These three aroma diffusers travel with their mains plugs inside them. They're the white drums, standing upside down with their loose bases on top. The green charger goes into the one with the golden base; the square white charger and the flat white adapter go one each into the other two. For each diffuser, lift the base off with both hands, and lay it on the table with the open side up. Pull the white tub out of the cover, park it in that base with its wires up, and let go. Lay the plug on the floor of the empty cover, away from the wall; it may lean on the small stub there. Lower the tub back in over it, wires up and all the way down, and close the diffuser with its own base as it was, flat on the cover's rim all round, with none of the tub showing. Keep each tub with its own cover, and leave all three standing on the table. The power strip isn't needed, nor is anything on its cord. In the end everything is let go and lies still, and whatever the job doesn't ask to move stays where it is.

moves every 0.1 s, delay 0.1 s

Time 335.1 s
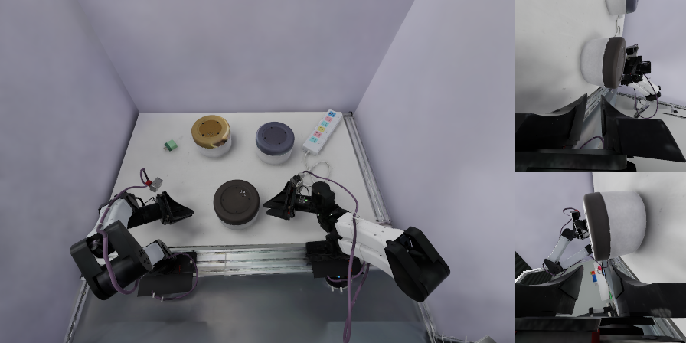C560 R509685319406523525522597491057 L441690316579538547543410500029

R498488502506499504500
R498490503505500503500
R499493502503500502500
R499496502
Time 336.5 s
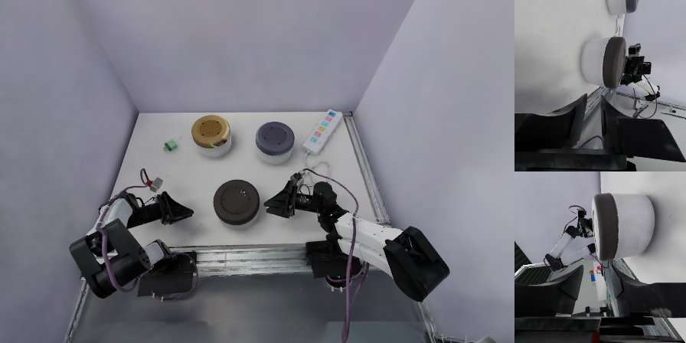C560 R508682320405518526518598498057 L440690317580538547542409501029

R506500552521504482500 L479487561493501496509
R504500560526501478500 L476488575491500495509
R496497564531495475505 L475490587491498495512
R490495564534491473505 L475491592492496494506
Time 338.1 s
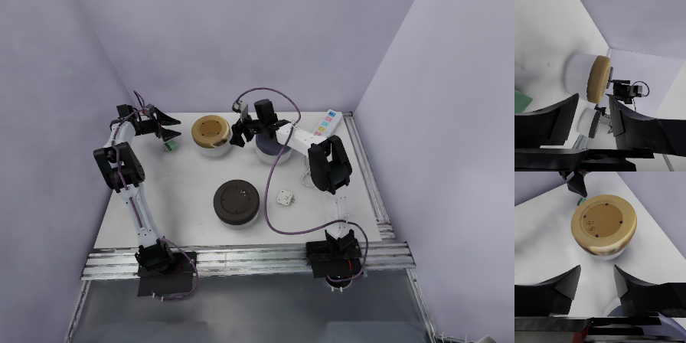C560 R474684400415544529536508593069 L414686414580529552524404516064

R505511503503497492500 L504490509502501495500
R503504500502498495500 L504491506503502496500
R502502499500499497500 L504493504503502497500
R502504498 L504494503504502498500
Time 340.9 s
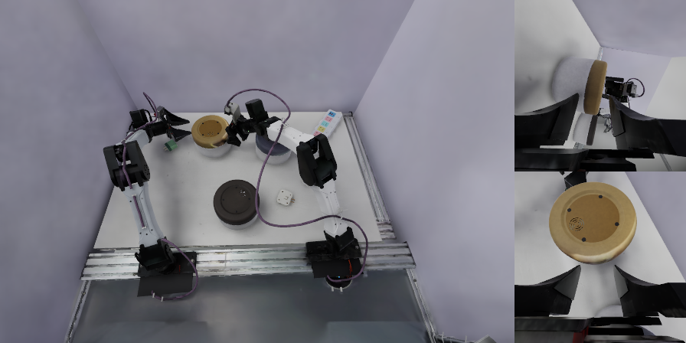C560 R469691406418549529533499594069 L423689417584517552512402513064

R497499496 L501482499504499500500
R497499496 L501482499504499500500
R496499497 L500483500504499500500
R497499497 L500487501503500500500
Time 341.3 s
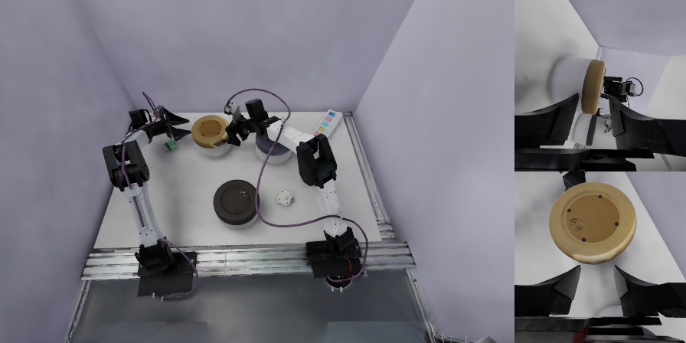C560 R469691406418550529533500594069 L423687417584515552511401511064

R497499498 L500495501
L500502500
L500505500
L500505500
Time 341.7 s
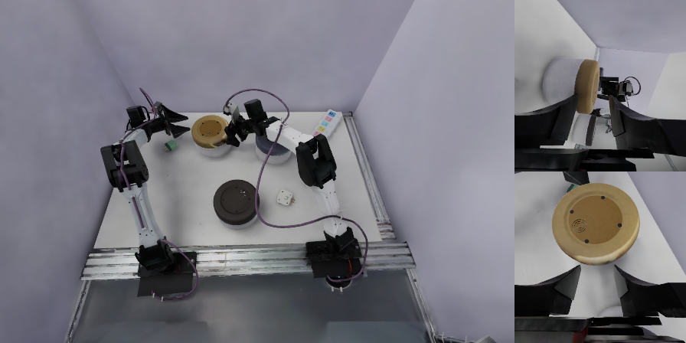C560 R468691405418550528533501594069 L423683417584514553512401508064

L500505500
L500505500
L500505500
L500505500
L500504500
L500504500
L500504501
L500504501
L500504501
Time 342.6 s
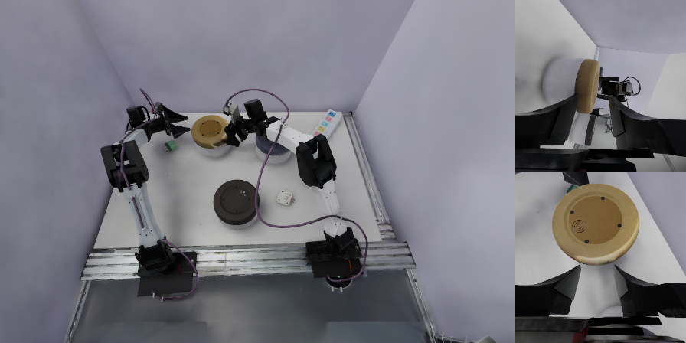C560 R468691405418550528533501594069 L423683417584514553511401509064

L500504501
L500505500
L500504500
L500502500
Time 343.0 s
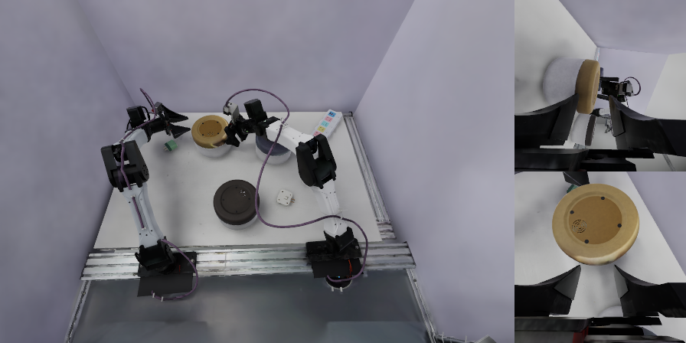C560 R468691405418550528533501594069 L423684417584514553511401509064

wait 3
R499499500 L502500499
R497498500 L504500499
R492496499502499501500 L509500497499502500500
R488495497502498502500 L514500495499503499500
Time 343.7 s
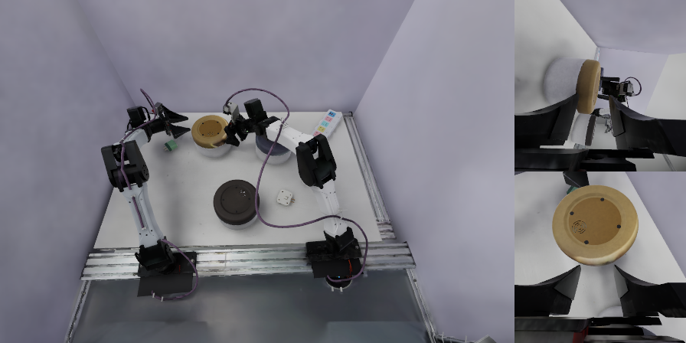C560 R468690406418549529533501594069 L423684417584514553511401509064

R483496495502497502500 L519500493498504498500
R479494494502496503500 L522499491498505498500
R481493495502497503500 L518498492498504498500
R481493495503497504500 L517497492498504498500
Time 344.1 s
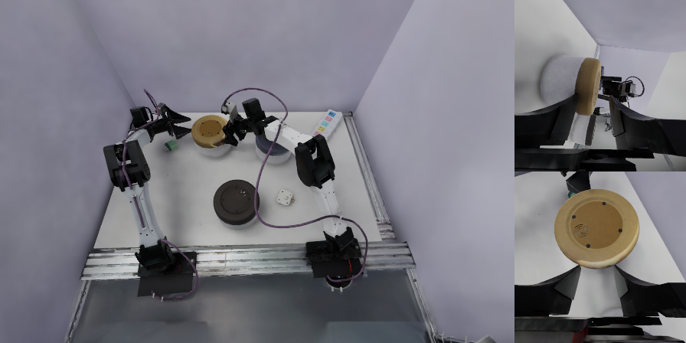C560 R466690405418549528533500595069 L426685417585514551511401509064

R482492495503497504500 L517497492497504497500
R482492495503497504500 L516497492497504497500
R482490495503497504500 L516494492497504498500
R482489495504497504500 L517491491498504498500
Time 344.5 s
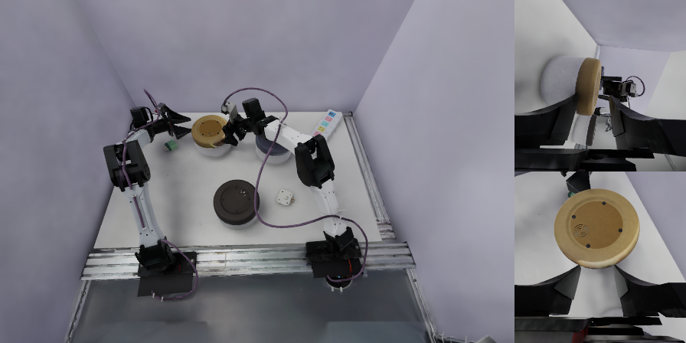C560 R466690405418550528533501595069 L426685417585514551511401508064

R482484495504497505500 L517483491498504498500
R482478495505496505500 L517476491499504498500
R481473495505496506500 L517468490499504498500
R481468495506496506500 L517461490500504498500
R481466495507496507500 L518454489501504498500
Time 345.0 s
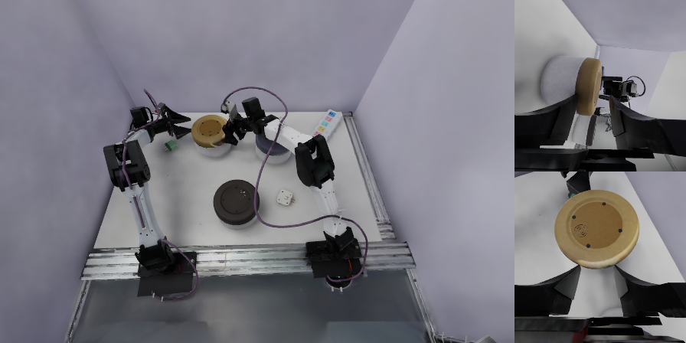C560 R466689405418550528533501595069 L426684417585514551511401508064

R481463495507496507500 L518449489502505498500
R481462496508496507500 L518453489501505498500
R481461496508496507500 L518459490500505498500
R481464495508496507500 L518468490498505498500
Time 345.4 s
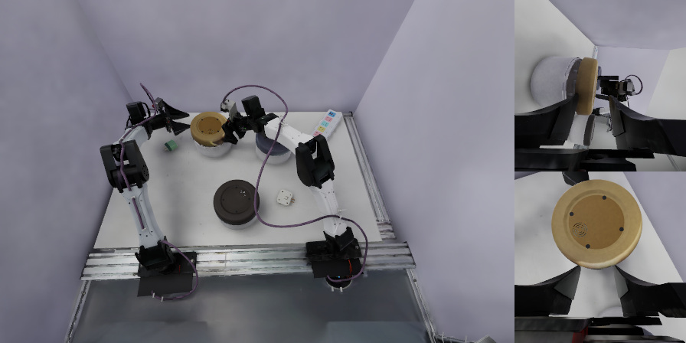C560 R466687406418550528533501594069 L426677417584513552513401505064

R481467495507496507500 L518473489498505497500
R481468495507496507500 L518475489498505497500
R481468495508496507500 L518476489499505498500
R481469495508496507500 L518476489499505498500
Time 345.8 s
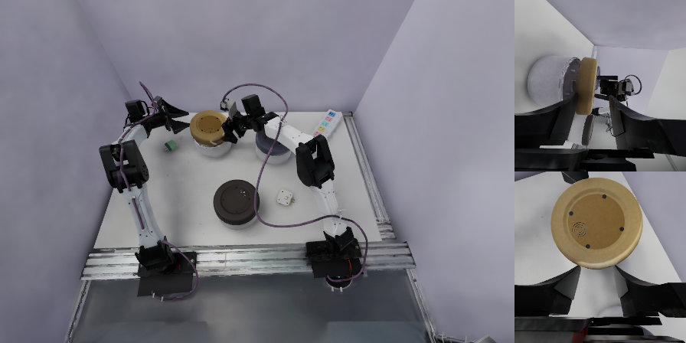C560 R466686406418550528533501594069 L425676417584513552512401506064

R482470495508496507500 L518476489499505498500
R482470495507496507500 L519476489499505498500
R482470496508496507500 L519475490499505498500
R484470495507496507500 L521475489499505498500
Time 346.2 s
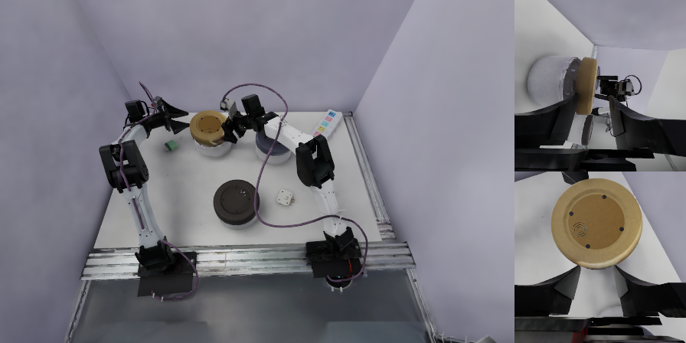C560 R466686406418550528533501595069 L425676417584514552512401506064

R486470495507496506500 L522475488499505498500
R490471493507496505500 L527475486499505498500
R494472492506496503500 L532475485499505498500
R497473491506496501500 L536477484498505498500
R500473491506496500500 L540478484498505498500
R498476493506497499500 L539483486496505500500
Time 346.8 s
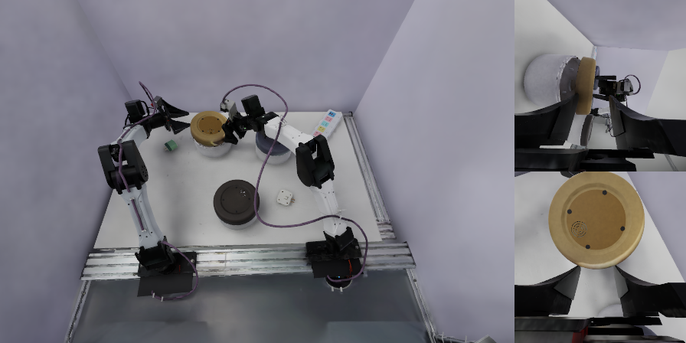C560 R467688405419553527532502595069 L427674415584514552513401506064

R495478495506496499500 L537487488494505502500
R491480498506496498500 L535491490493505504500
R488482500506496498500 L532494491491504506500
R485491501505495497500 L531497491491504507500
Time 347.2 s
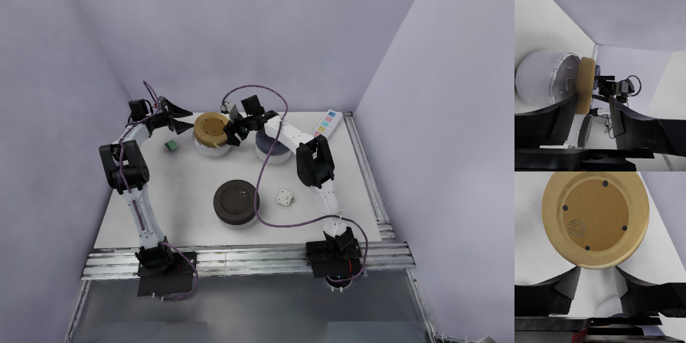C560 R470688404424559526534501594070 L430674415583518552515402509064

R483506499502496495500 L532502489489504507500
R483519497500496493500 L533507487488505506500
R483522495499496493500 L534510486486505505500
R483514495500496495500 L534510486487505503500
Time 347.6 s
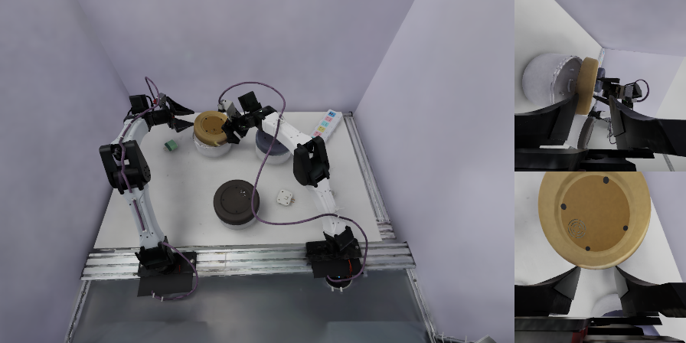C560 R470691405429565526533499594070 L431674416580527553525404512064

R484504496502496498500 L532511487487505502500
R483493497504496502500 L527512488489505501500
R483489498504496504500 L524511489490504500500
R485491499504496504500 L520512490491504499500
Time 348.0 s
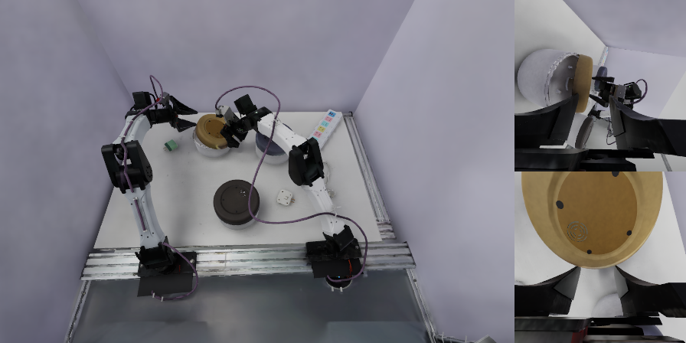C560 R470696404434571524533500594070 L434673415580532551528405515064

R486493498503496504500 L517512491491503499500
R491498498502497502500 L511510493493502499500
R497504497500498500500 L505508496494501500500
R502509496499499499500 L500507497495501500500
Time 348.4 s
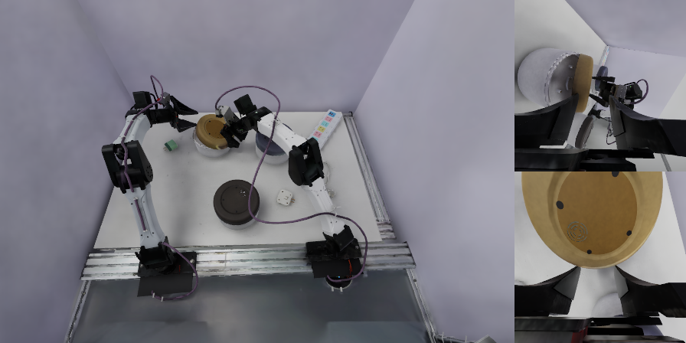C560 R471696404434572524533499594070 L434674415580533551529406516064

R506514495498500497500 L494505499497500501500
R507515495497500497500 L492506495502503503500
R508514495497500497500 L490506491506507505500
R507511495497500497500 L492507485511511506500
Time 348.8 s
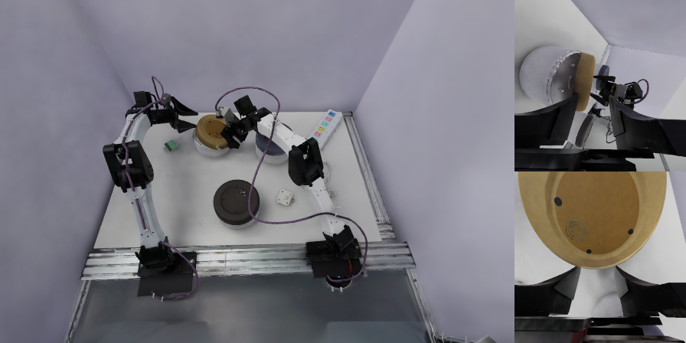C560 R471697404435572523533499594070 L434675415580535548530406517064

R507511495497500497500 L491508481514514507500
R507511495497500497500 L490510477515515507500
R507511495497500497500 L491510477516516507500
R507511495497500497500 L493508480513513506495
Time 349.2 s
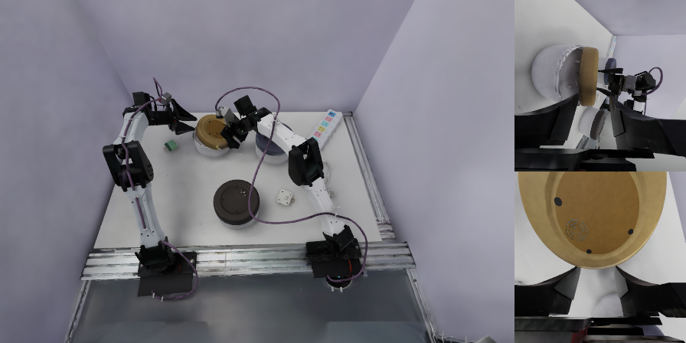C560 R471697404435572523533500594070 L432677411583535543539408501064

R507511495497500497500 L495506482510511504495
R506508496 L497503487505507502500
R505504498 L497500492503504500500
R504501500 L497499494
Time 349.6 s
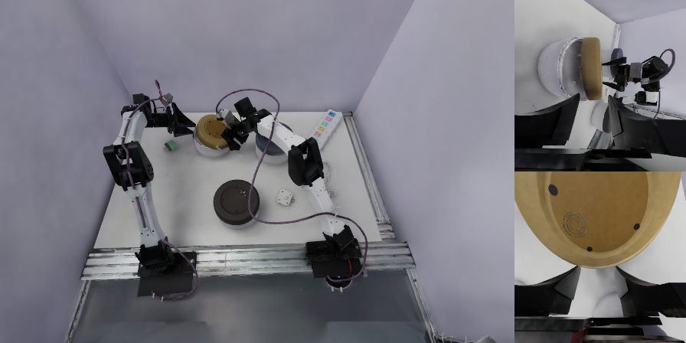C560 R472700403436574522533501594070 L431680407585536538544411487060

R503500500 L497498496
R502500500 L497498496
L497498497
L498498497
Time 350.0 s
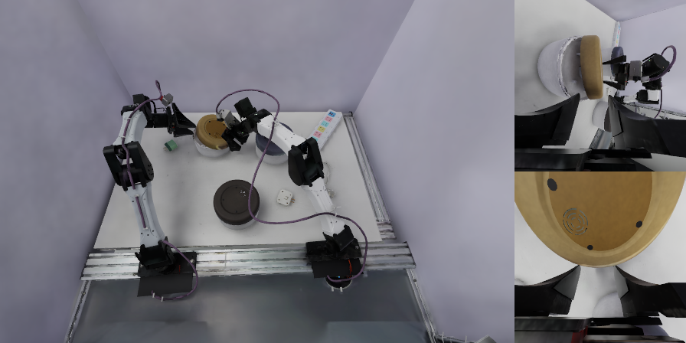C560 R472700402437575521533501594070 L431680406586536537544411486060

L499499498
L500499498
L501500498
L501500498
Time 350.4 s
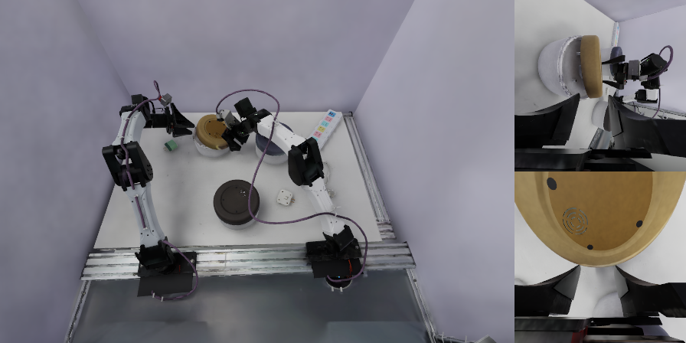C560 R472700402437575521533501594070 L431679406586535537542411486060

hold
hold
L500497500
L501497500
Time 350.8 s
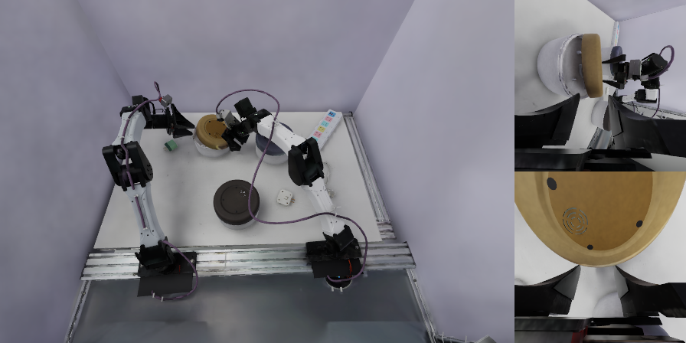C560 R472700402437575521533501594070 L431680405586535537542410487060

R498498502 L501497500499499501500
R497497502 L502498500498498501500
R493495504 L504497500496495503509
R489494507 L505496501494493505509
R489498507 L506492505496492506510
R491505502 L506489510499493507500
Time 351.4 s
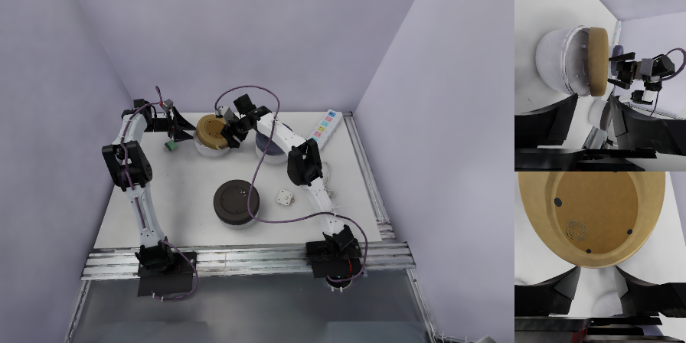C560 R471696405436573523533499594070 L431683403586537536541409496069

R494510497 L511493512501495507500
R494508497 L513499513501496506500
R494507497 L513503513502497505500
R494506497 L512503513502497505500
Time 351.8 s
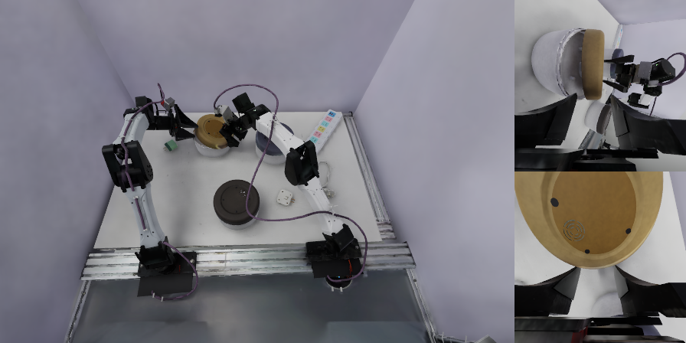C560 R470697405437574522533500594070 L434682405584540537543410500071

R494506498 L511501514503497505491
R494506498 L510501514503497505491
R494506498 L509502513503497504490
R495504499 L507502511503497504500
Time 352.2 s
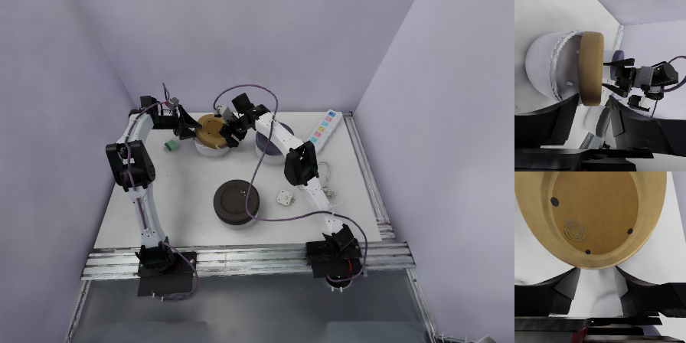C560 R470697405437575522533500594070 L438682406584540538543410500063

R496501500 L504502510502497504500
R496498500 L501500509503497504500
R496497500 L501499509503497504500
R496497500 L501499509503498504500
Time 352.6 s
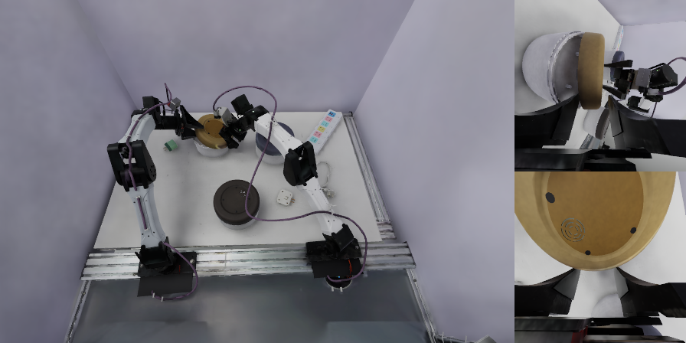C560 R470699404438576521534501594070 L439683407583540538543410500060

R496497500 L501499508503498504500
R497497500 L501498507503498504500
R497497500 L500497506503499503500
R497497500 L499496504502499502500
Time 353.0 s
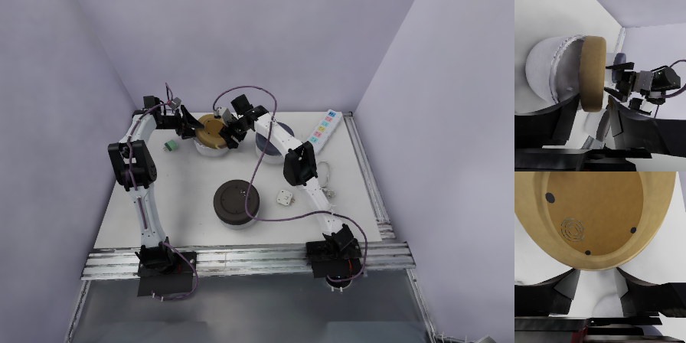C560 R470699404438576521534501594070 L439684408582542539546411500060

R497497500 L499495502
R497497501 L499494502
R497498501 L499494501
R498498501 L500495500
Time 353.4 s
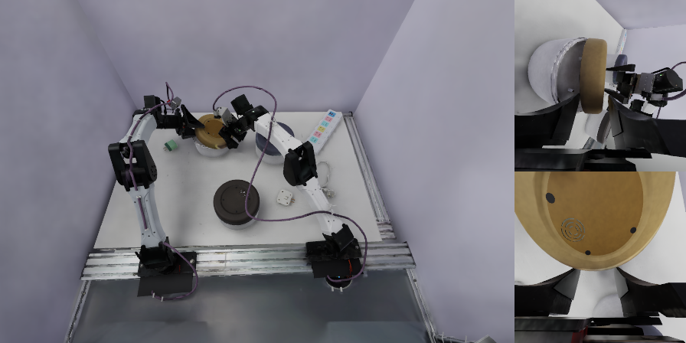C560 R470699404438576521534501594070 L439684409581543540547412500060

R498498501 L500497499
R498498500 L500498499
R498498500 L500498499
L500498499
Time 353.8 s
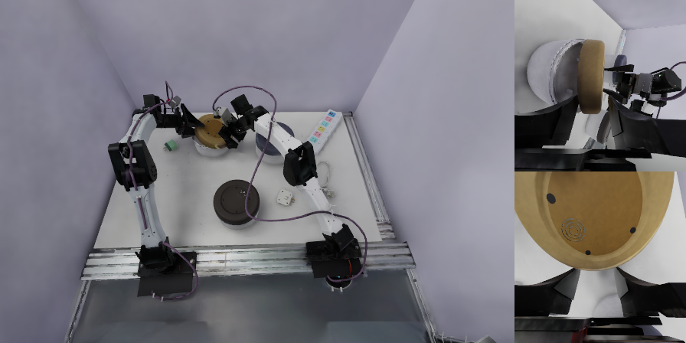C560 R469699405438575522534501594070 L439684409581543541547412499060

hold
hold
hold
L500501499500500500460
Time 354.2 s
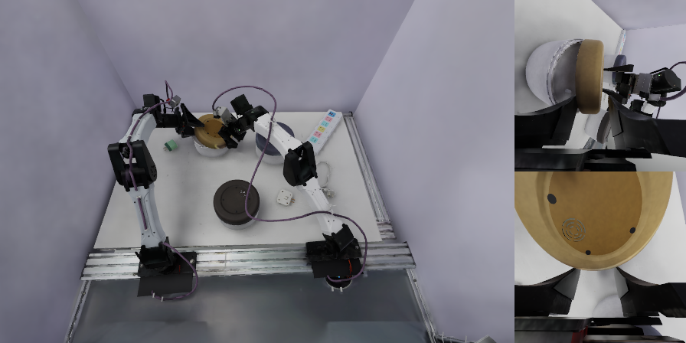C560 R469699405438575522534501594070 L439683409581543541547412499060

L500501499500500500460
L500501499500500500460
L501500498500501499463
L501500498500501499463
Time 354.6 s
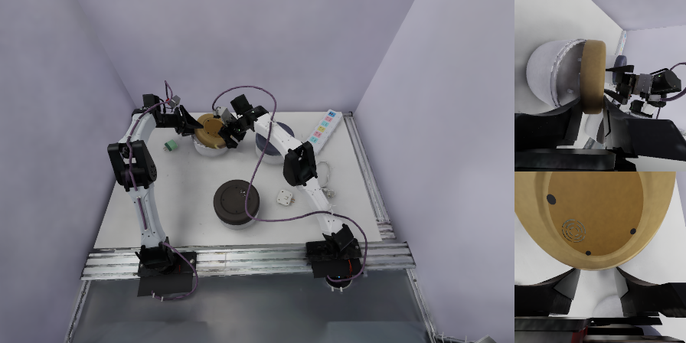C560 R469698405437575522534501594070 L438683409580543541548412499037

L501500498500501499463
R502501500 L501501499
R503501499 L502502499
R503501499 L501503499
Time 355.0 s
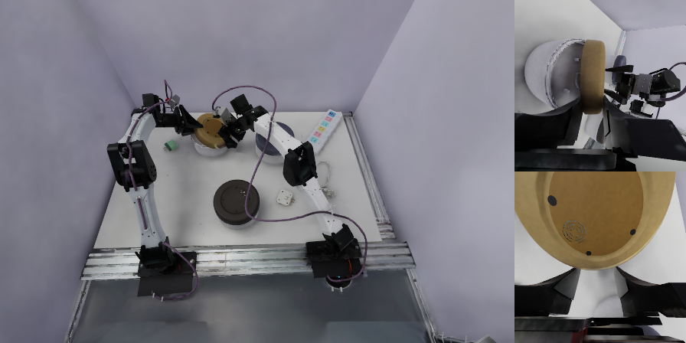C560 R468698405437574522533501594070 L438683409580543541547412499036

R503501499 L501503499
R503501499 L501503499
R503501499 L501503499
R503501499 L501503499
R503501499 L501503499
R502501499 L501503499
R502500499 L501503499
R502500500 L501503499
R502500500 L501503499
R502500500 L501503499
R502500500 L501503499
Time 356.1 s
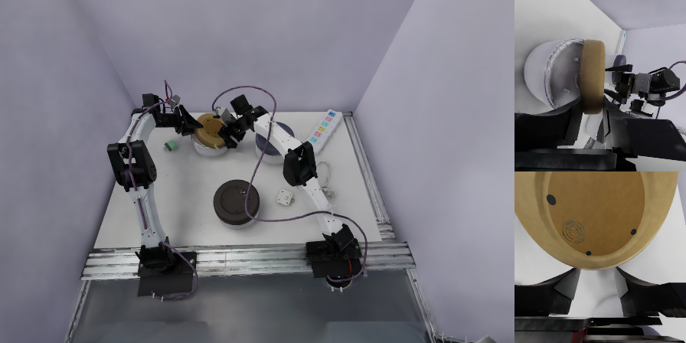C560 R468698404437574521533501594070 L439683409581542541547412498036

L501502500
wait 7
R502496500501501501500 L501498500
R502492500 L501494500
R504480500502503504500 L502483500501500500490
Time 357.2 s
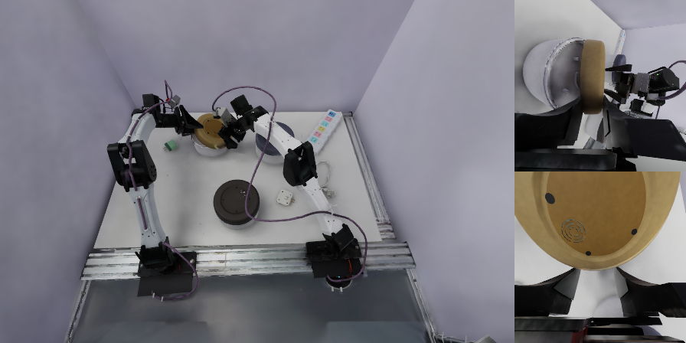C560 R469700404438575520533502594070 L439683409581542541547412498036

R503462503505505507500 L501473500
R504449504507507510500 L502461500503499500490
R502439507509508512500 L502453500504499500490
R502439508509508513500 L501449499505498500490
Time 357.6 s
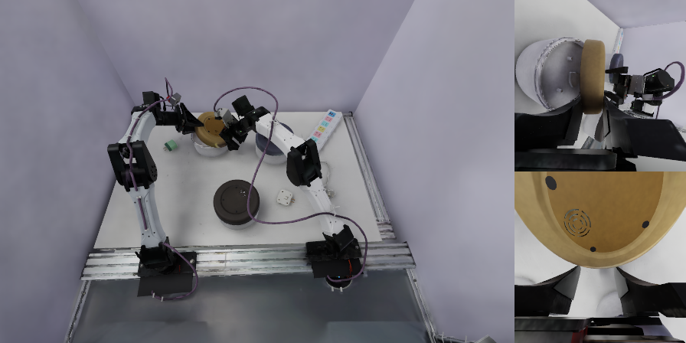C560 R471696401437575521535503594070 L440679409582541540546411497036

R504445508508508512500 L501443498506498500490
R510457505505507509500 L499438497510498500490
R516465503503506507500 L499433497514498500490
R516474503502505505500 L496433496519497504490
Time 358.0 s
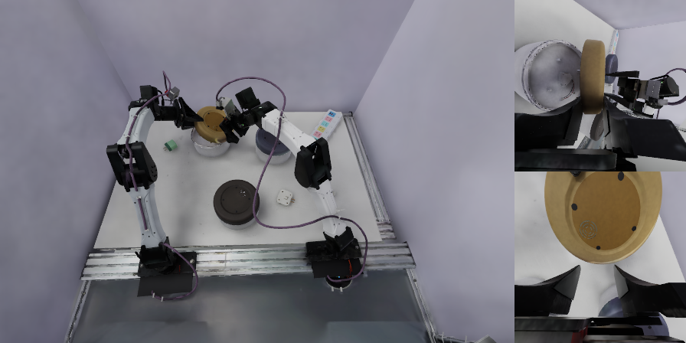C560 R472682400432568528539500592070 L441671409582539541545411495036

R513479503502504504500 L493435497523496508490
R507484504502503504500 L486440499530492516490
R503488504502503503500 L479447501534488524490
R502490504502503503500 L469455504539483535490
